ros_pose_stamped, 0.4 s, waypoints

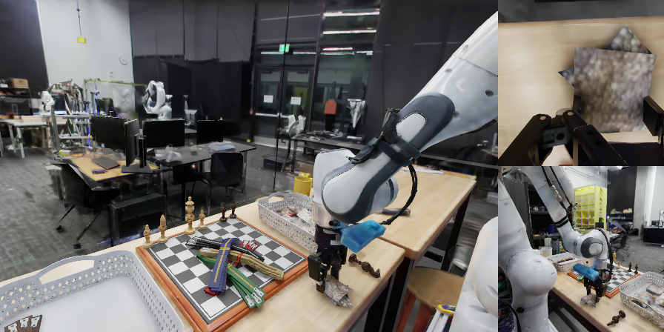R 286 -24 14, -14 2 -99, 6 100 1, 56. Camera 58 498 443, 70 -67 -24, -68 -73 6
pose: {position: {x: 0.2865, y: -0.0245, z: 0.0136}, orientation: {x: -0.029, y: -0.997, z: -0.006, w: 0.071}}
gripper: {position: 0.0559}

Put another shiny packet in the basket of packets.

pose: {position: {x: 0.3155, y: -0.0576, z: 0.1085}, orientation: {x: -0.025, y: -0.997, z: -0.005, w: 0.074}}
gripper: {position: 0.0168}
